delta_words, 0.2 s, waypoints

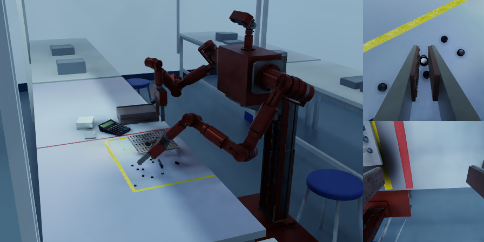R -122 768 2186, 2 100 3, -32 -3 95, 94. L -183 795 1648, -70 71 12, 17 0 99, 9. Camera 839, 0 34 94, 100 0 0

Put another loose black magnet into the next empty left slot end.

R right 0 tipaway 0 L up 8 near 1 tipaway 0 close 7
